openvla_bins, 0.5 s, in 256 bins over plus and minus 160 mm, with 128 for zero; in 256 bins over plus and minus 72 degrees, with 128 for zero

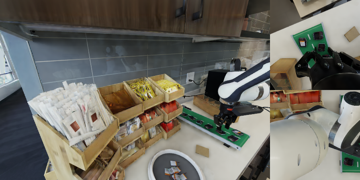R 534 230 654, 5 95 30, -98 9 -15, 54. Camera 528, -4 -95 -32

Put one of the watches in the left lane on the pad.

128 134 130 128 128 128 157
